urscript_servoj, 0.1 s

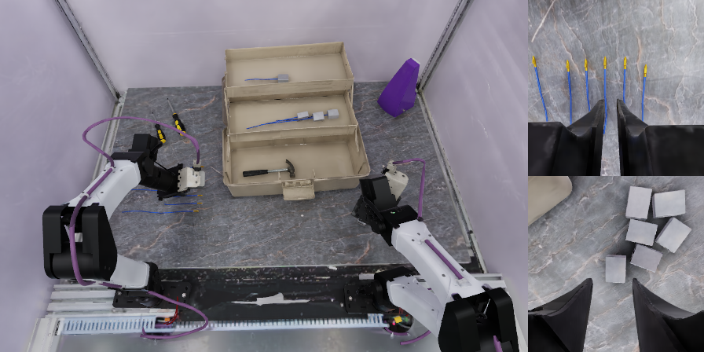R joints 16 55 28 -29 22 37, 227 -282 69, 60 -21 -77, -43 -90 -9, 41. L joints 0 83 51 -46 32 86, 279 245 81, 19 -54 -82, -98 -6 -19, 10. Camera -166 -18 943, 50 3 -86, 2 -100 -2
servoj([0.2754, 0.9604, 0.4887, -0.5091, 0.3795, 0.6512]) # right
rq_move(138) # right
servoj([0.0054, 1.4417, 0.8962, -0.7993, 0.5612, 1.5082]) # left
rq_move(226) # left

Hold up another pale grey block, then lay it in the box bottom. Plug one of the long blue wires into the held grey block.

rq_move(141) # right
servoj([0.0366, 1.4585, 0.8603, -0.8691, 0.6110, 1.5767]) # left
rq_move(227) # left
